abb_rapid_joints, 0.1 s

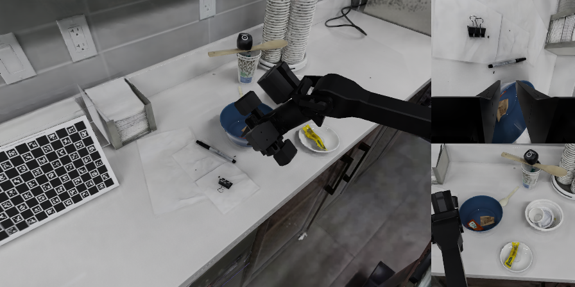R joints 21 126 124 -51 -1 -82, 530 206 108, 55 23 -80, 79 15 59, 22. Camera 210 570 605, 53 -43 -74, -62 -78 1
MoveAbsJ [21.0,126.4,124.5,-51.1,-1.0,-81.8], vmax, fine, tool0;
g_MoveTo 21.7;

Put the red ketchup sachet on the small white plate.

MoveAbsJ [16.0,128.1,126.3,-51.7,0.1,-85.8], vmax, fine, tool0;
g_MoveTo 22.2;
